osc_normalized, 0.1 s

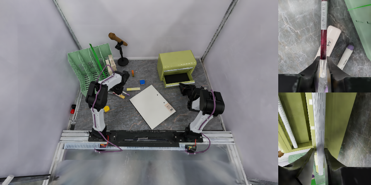R 401 -301 72, 96 13 -26, -25 -3 -97, 18. L 347 223 33, 8 49 -87, 99 -16 0, 10. Camera -165 7 948, 49 3 -87, 1 -100 -3

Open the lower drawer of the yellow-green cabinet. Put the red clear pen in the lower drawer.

[0.000, 0.000, 0.000, 0.000, 0.000, 0.000, 1.00, -0.007, -0.002, 0.039, 0.002, 0.007, 0.001, 1.00]
